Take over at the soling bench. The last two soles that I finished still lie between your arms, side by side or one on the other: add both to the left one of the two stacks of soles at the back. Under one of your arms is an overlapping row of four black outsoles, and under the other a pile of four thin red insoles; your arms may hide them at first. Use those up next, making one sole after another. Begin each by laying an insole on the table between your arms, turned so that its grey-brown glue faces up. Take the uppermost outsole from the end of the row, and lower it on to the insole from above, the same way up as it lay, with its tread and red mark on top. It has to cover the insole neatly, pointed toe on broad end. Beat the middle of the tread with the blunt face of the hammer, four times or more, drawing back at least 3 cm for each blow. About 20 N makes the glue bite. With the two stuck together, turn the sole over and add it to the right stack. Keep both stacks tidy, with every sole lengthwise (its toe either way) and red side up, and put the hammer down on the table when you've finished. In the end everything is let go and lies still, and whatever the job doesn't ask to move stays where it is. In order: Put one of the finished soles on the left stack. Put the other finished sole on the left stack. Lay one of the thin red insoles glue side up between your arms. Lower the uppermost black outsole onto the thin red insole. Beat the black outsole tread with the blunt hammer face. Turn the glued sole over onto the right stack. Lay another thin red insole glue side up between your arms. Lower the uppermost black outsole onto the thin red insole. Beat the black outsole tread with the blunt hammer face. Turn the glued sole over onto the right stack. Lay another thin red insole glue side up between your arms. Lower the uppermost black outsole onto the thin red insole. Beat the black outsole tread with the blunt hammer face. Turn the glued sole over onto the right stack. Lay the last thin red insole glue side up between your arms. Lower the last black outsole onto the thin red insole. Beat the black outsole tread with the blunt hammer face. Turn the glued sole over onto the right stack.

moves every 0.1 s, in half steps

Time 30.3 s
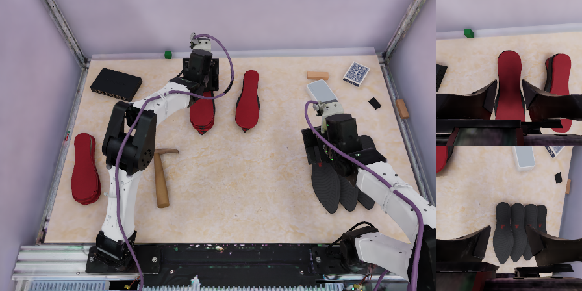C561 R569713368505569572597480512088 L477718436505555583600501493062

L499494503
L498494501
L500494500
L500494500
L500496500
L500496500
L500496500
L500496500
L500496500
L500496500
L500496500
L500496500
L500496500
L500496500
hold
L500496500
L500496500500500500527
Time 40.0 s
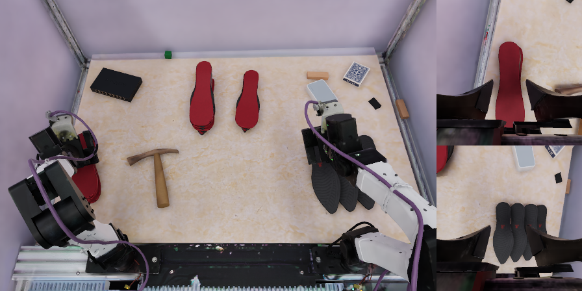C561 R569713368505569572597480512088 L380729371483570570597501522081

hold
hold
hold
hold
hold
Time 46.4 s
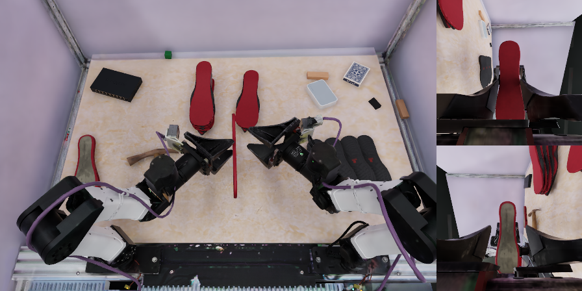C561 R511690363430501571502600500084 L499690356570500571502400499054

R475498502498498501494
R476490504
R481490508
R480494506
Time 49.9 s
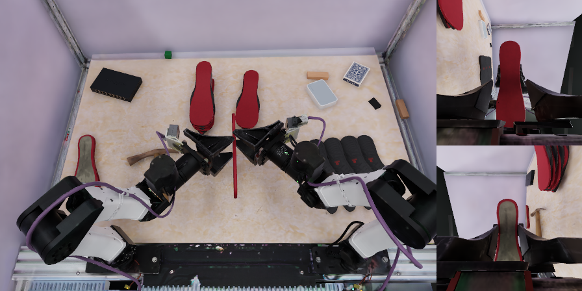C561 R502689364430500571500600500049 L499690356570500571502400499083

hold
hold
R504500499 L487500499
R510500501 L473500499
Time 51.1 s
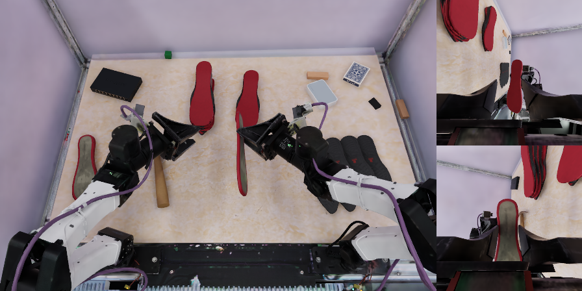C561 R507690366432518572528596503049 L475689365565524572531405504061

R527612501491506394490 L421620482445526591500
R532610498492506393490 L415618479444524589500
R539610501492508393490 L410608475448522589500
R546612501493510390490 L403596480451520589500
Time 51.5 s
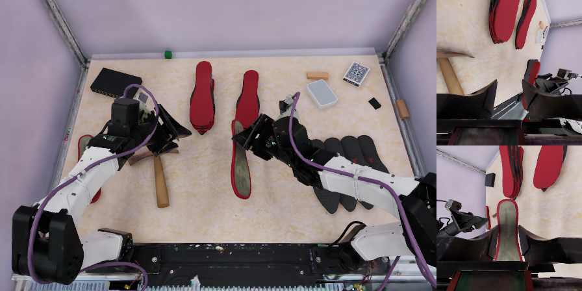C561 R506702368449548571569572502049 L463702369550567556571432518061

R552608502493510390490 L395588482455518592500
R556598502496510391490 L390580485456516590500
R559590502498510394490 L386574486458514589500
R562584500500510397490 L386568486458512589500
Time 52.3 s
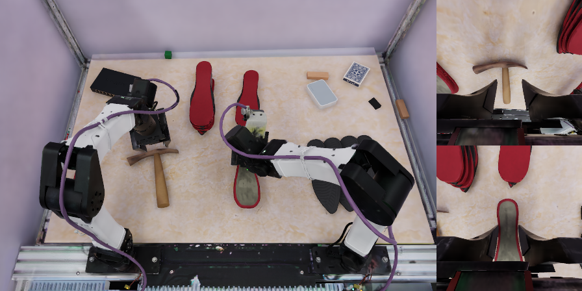C561 R511726369494572569600509499049 L441721374499595530598495519061

R537552498505504478490 L481534474490502514500
R531548496505504482490 L487528473489502509500
R530542495505504485490 L490522473490500507500
R528538496506504487490 L491520472490500507500
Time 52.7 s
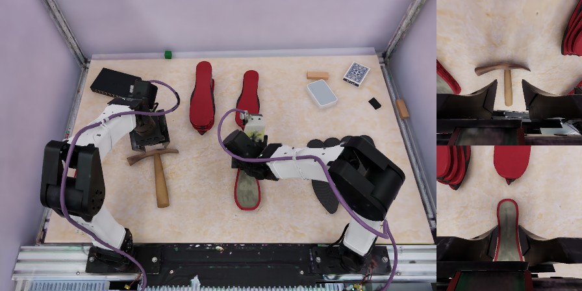C561 R511731369496572570600507498049 L440723374497595531598497519061

R529532493503504486490 L492520469490500507500
R529528493503504486490 L492520469487500506500
R531520492503502486490 L493516471489500505500
R531518492503504486490 L495508482492500503500
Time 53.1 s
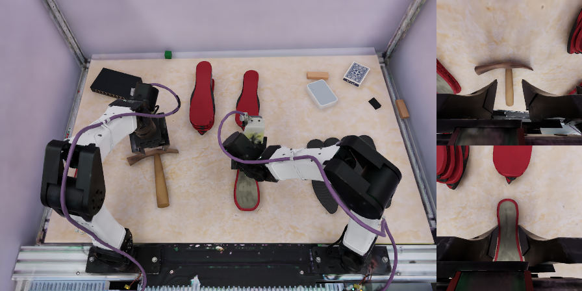C561 R511733370496571570600507498049 L439724372495596529598500519061

R532516491502504484490 L496506483494500502500
R532516491502504484490 L498504487
R532516491502504484490 L500500493
R530516490501502487490
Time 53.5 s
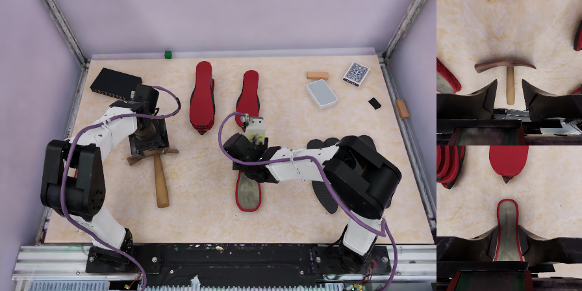C561 R513734369498571571600505497049 L439725370494596526598501519061

R522510493501502490490
R511504495501500494490
L502498503
L501498504
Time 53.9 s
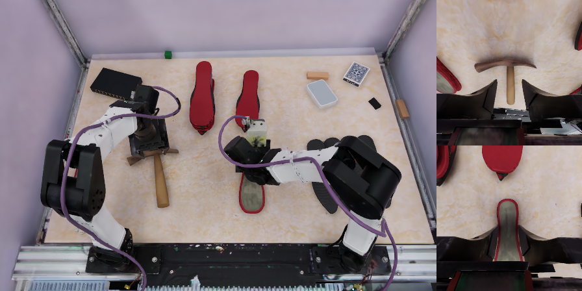C561 R515735369502570571600501497049 L439725370494596526598501519061

L501498504
L501498504
L501498504
L501498504
L502498503
L502498503
L501498504
L501498504
hold
L502498503
hold
L502498503
L501498502
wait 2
R498498501500500500530
R498498501500500500530
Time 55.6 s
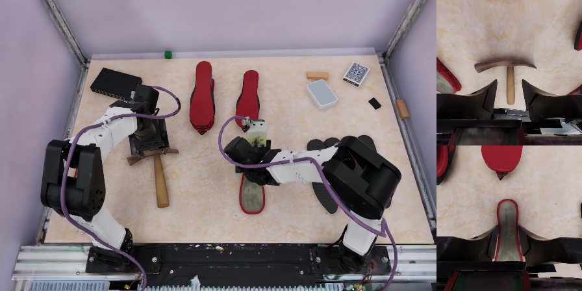C561 R515735368502570571600500497064 L439725370494596526598501519061

R498498501500500500526
hold
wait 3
R498486501
R498474501
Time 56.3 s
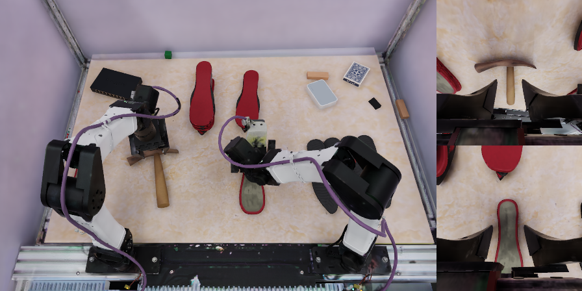C561 R516735368502570571600500497078 L439725370494596526598501519061

R501444502
R504414502
R533406503501498497500
R565416498500496493500
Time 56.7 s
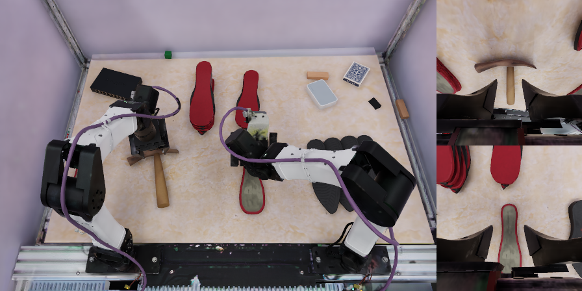C561 R515725369500569573600503497078 L439725370494596526598501519061

R618452490495490482500
R663484490493488474500
R689510482489484469500
R686512482491480468500
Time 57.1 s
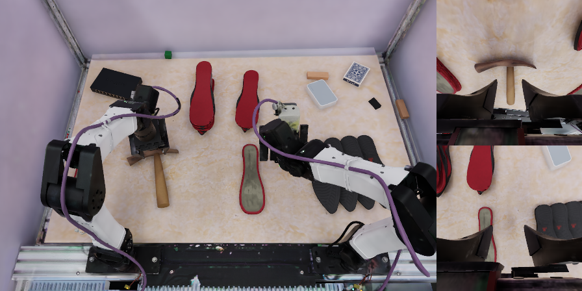C561 R540716369505567574600495498078 L439725370494596526598501519061

R669506485493476471500
R658504490495472474500
R614522495494472480500
R575542499495474484500
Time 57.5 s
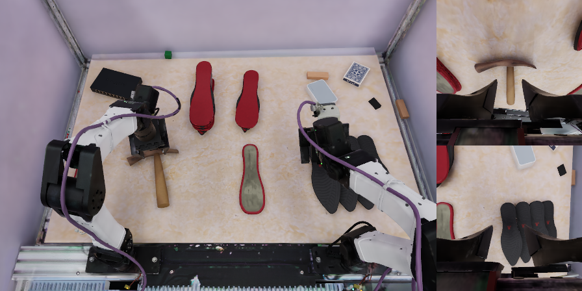C561 R567716367510568573599484501078 L439725370494596526598501519061

R522554500495474492500
R498554504498478497500
R491534508500486500500
R493518512501492502500
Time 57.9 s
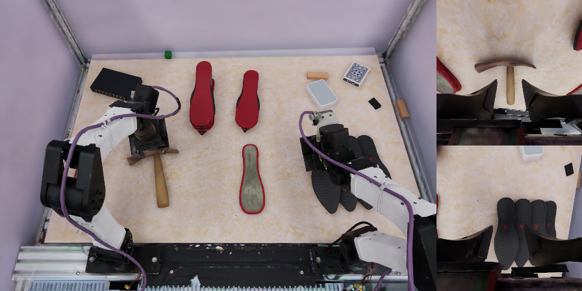C561 R568722366506569572598481511078 L439725370494596526598501519061

R495508510
R497508509
R497510507
R499510506
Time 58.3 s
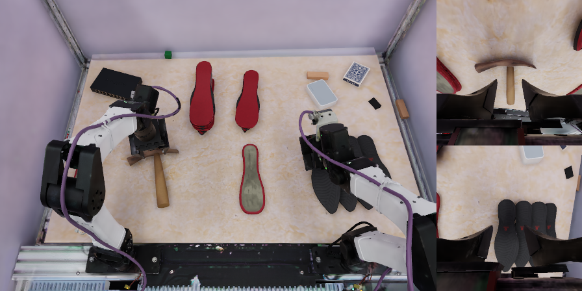C561 R568722367505569572597481511078 L439725370494596526598501519061

R499510503
R499506503
R500504500
R499504498
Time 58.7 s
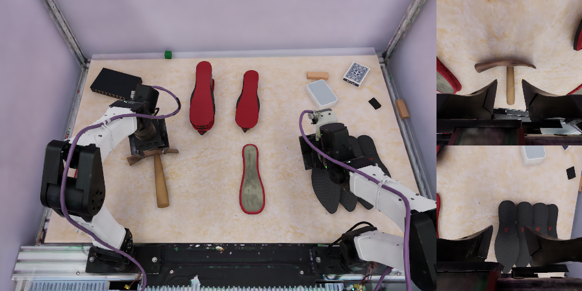C561 R567723368504569572598482512078 L439725370494596526598501519061

R501504497
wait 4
R502514499502502499500
R503528501
R503526501
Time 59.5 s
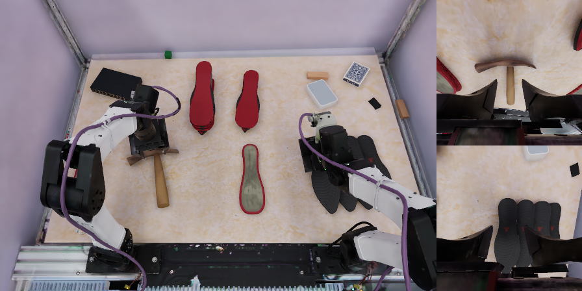C561 R568725367504569572598482512078 L439725370494596526598501519061

R502522506503504498500
R502510513506504498500
R502512513507506500500
R502512511506506498500
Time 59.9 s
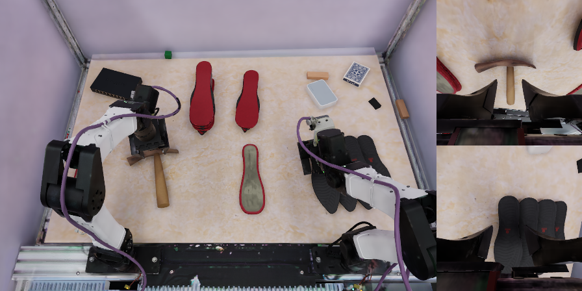C561 R568731367504570571597481512078 L439725370494596526598501519061

R504508509506506498500
R502506511506506498500
R502506511506506498500
R503506508506506498500
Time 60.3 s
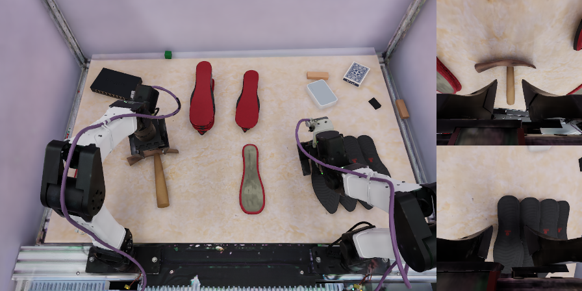C561 R568733367505570571597481511078 L439725370494596526598501519061

R502502506504504499500
R502500506504504499500
R500496507504504499500
R501496504
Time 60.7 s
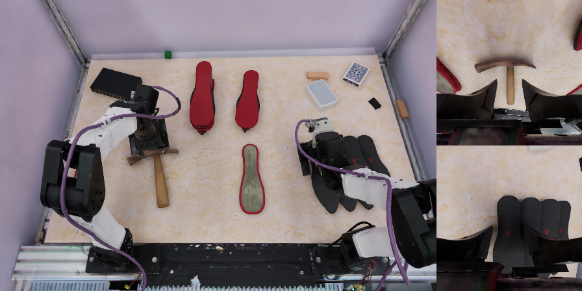C561 R568734368506569572597480511078 L439725370494596526598501519061

R501496504
R501496502
R501496502
R501496502
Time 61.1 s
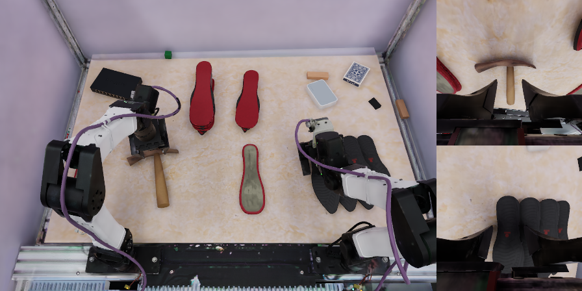C561 R569733368507569572597480510078 L439725370494596526598501519061

hold
hold
hold
hold
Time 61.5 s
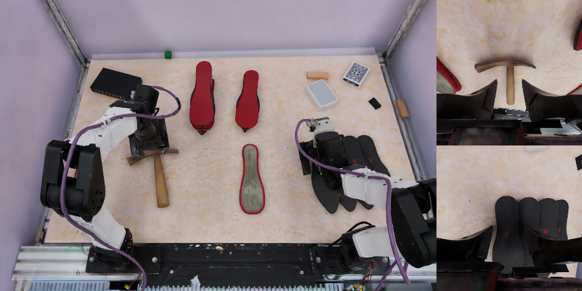C561 R569733368508568572598480508078 L439725370494596526598501519061

hold
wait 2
R498498501501500502460
R498498501501500502460
R498498501501500502463
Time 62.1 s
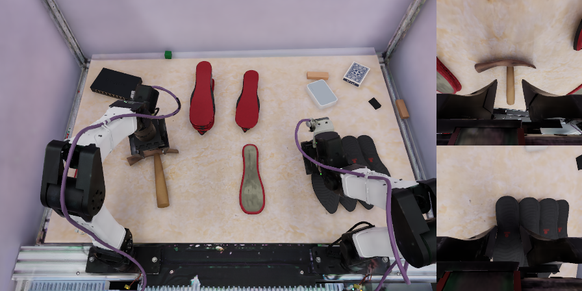C561 R569733368508568572598480508058 L439725370494596526598501519061

R500498500500500500473
R501498502500500500473
R500498500500500500473
R498486501
R498474501
R497440502
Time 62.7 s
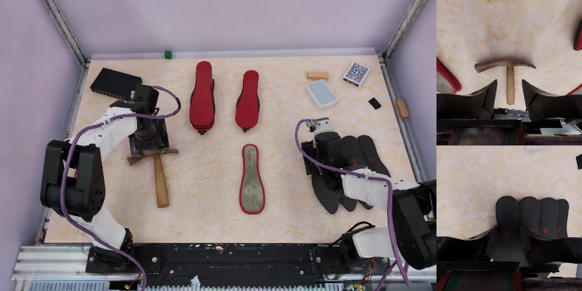C561 R569733367508569572598480508058 L439725370494596526598501519061

R493408504
R468396509502500503490
R446404504502502506490
R406448492494506509490
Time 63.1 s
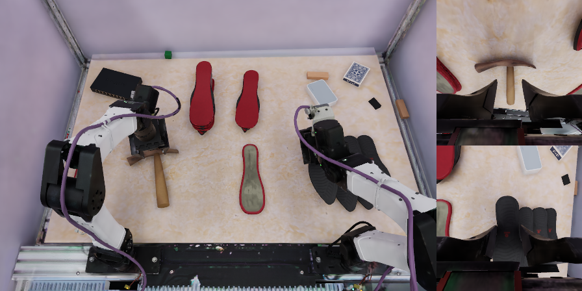C561 R562717370504565576598483510058 L439725370494596526598501519061

R380480485489512512490
R361498488488518515490
R355502494489524517490
R357496500495528518490
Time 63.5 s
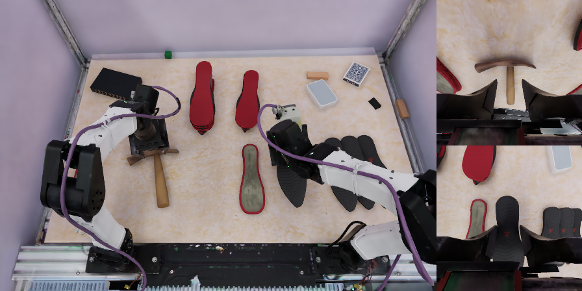C561 R537717368498570571599491511058 L439725370494596526598501519061

R356490506499530520490
R380500506499528517490
R406514506500526514490
R458528506500522507490
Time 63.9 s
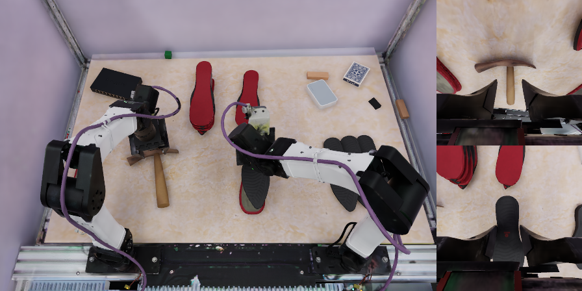C561 R516718367496571571600500505058 L439725370494596526598501519061

R491534504501516502490
R508518509503512498490
R508506509505510497490
R511504510504508495490
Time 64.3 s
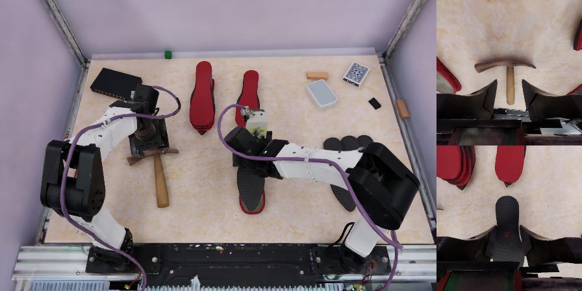C561 R514722367498571570600503500058 L439725370494596526598501519061

R513506508504506495490
R512506507501506494490
R512504507501504494490
R510506505501504494490
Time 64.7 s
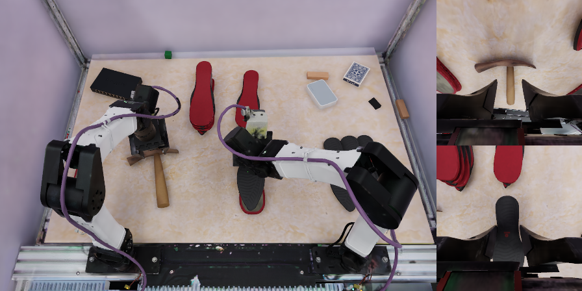C561 R514722368500571571600502498057 L439725370494596526598501519061

R507504503
R504500502
hold
hold
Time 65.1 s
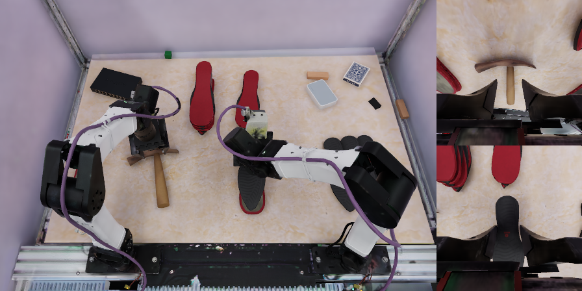C561 R515723368501570571600501498058 L439725370494596526598501519061

hold
R502512499 L501514502500500500485
R503524501 L501530502500500500485
R503536501 L501544502500500500489
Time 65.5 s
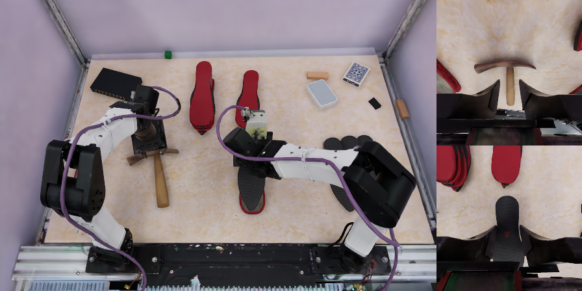C561 R515724368502570571600500498057 L439726370494596527598500519047

R506540501497500499490 L501550502
R506536501 L503550505
R502524503 L503542505
R502518506 L503536505
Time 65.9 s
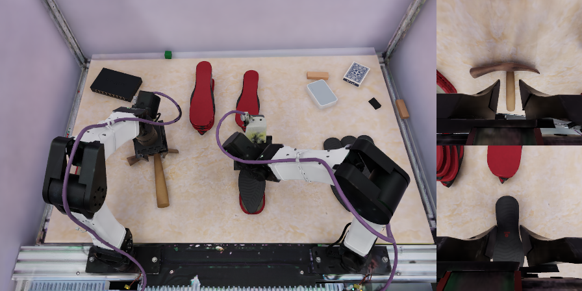C561 R515728367503571570600499498057 L439731370494596527598500519047

R503516505 L502534503
R503518505 L504534502
R504516502 L503532501
R504514502 L503530498
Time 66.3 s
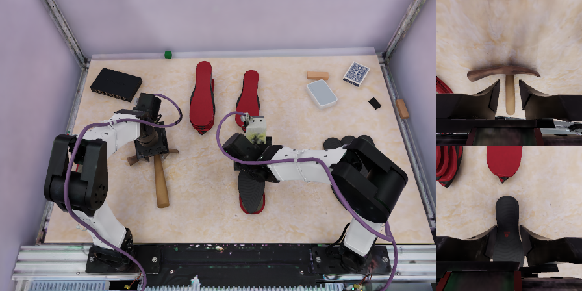C561 R515730368502571571600499497057 L439734371495596528598500519047

R506512501 L503530498
R506510501 L502528496
R506510501 L502528496
R504510502 L502522496
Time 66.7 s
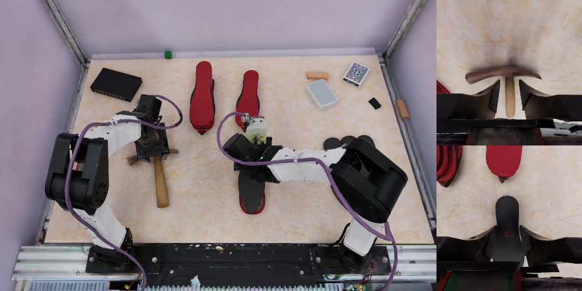C561 R515730368502571571600500497057 L439735371495596528598500519047

R504508502 L502520496
R503508501 L502518496
R502506499 L501518494
L501516494
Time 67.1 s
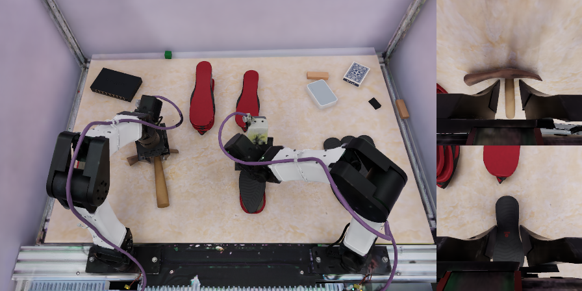C561 R516731368503570571600500496057 L439737371495596527598500518047

R496502498 L501510494
R496500498
hold
hold
